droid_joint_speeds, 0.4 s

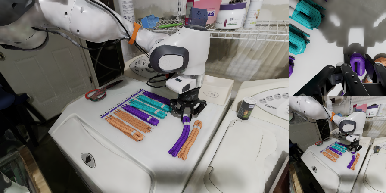R joints 14 46 -51 -93 41 120 99, 614 -303 22, 1 0 -100, 54 -84 0, 30. Camera 194 -488 446, 59 58 -57, 66 -75 -8

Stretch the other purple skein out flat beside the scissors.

[0.10, -0.35, -0.25, 0.01, -0.28, -0.29, 0.02, 1.00]
